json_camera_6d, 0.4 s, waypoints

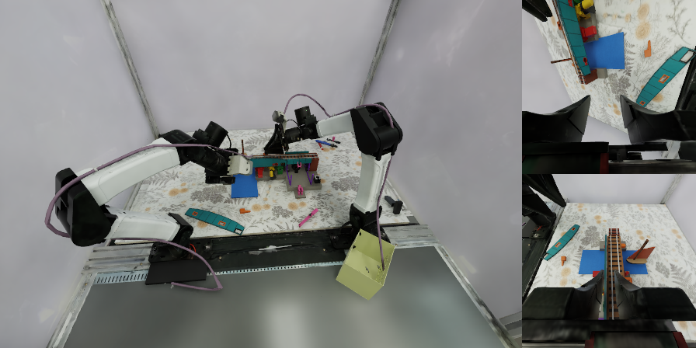R 23 -102 907, -97 23 12, -8 -70 71, 20. L -135 -7 778, 37 26 89, -7 96 -25, 62. Camera 707, 0 -73 -69
{"right": {"position": [0.023, -0.102, 0.907], "rotation": [-0.246, -0.674, -0.697, -0.077, -0.703, 0.707], "gripper": 0.020}, "left": {"position": [-0.135, -0.007, 0.778], "rotation": [0.928, -0.030, -0.371, -0.070, 0.965, -0.254], "gripper": 0.062}}

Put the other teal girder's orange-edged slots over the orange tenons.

{"right": {"position": [0.033, -0.127, 0.874], "rotation": [-0.274, -0.708, -0.651, -0.072, -0.660, 0.748], "gripper": 0.021}, "left": {"position": [-0.148, 0.022, 0.787], "rotation": [0.895, -0.404, -0.192, 0.299, 0.860, -0.414], "gripper": 0.068}}
